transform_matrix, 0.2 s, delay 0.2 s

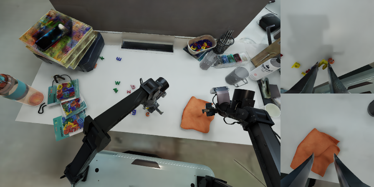R 360 -326 99, 40 7 -91, 19 -98 1, 50. L 348 -7 48, -1 0 -100, -64 -77 0, 24. Camera 157 11 739, 36 4 -93, 8 -100 -1
right matrix: 0.896 0.191 0.401 0.360 0.178 -0.982 0.071 -0.326 0.408 0.008 -0.913 0.099; gripper: 0.050
left matrix: 0.767 -0.642 -0.007 0.348 -0.642 -0.767 0.003 -0.007 -0.008 0.002 -1.000 0.048; gripper: 0.024

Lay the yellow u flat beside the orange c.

right matrix: 0.896 0.191 0.401 0.360 0.178 -0.981 0.071 -0.326 0.407 0.008 -0.913 0.099
left matrix: 0.182 -0.983 0.003 0.334 -0.983 -0.182 0.005 -0.020 -0.005 -0.003 -1.000 0.047; gripper: 0.000
